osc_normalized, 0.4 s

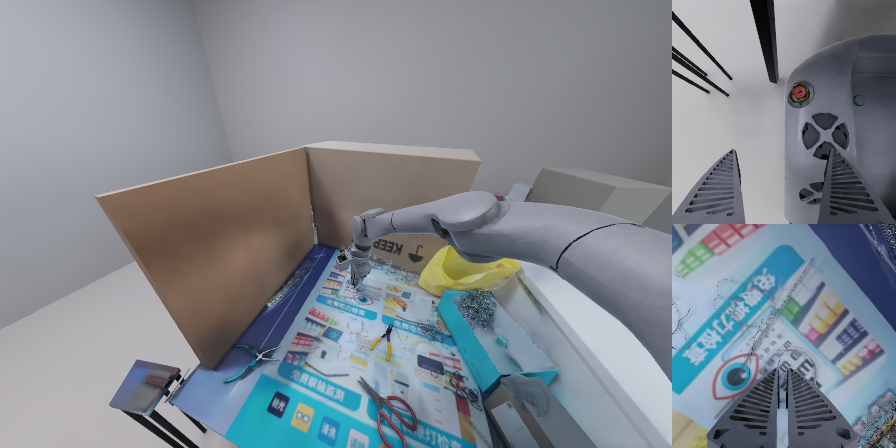R 643 -65 28, 14 4 -99, 91 39 14, 10. L 31 278 -290, 26 0 -97, 1 -100 1, 119. Base. Camera 46 23 667, 87 0 -49, 0 -100 1

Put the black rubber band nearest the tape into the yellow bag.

[-0.002, 0.000, -0.026, 0.003, 0.004, 0.005, 0.68, 0.000, 0.000, 0.000, 0.000, 0.000, 0.000, -0.98, 0.000, 0.000, 0.000]
